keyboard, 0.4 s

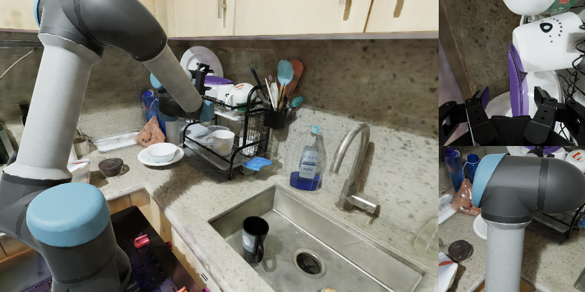R -40 140 1021, 59 11 80, -15 99 -2, 62. Camera 700, 1 42 91, 100 -3 0

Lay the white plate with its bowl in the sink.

> a44 r1 s58
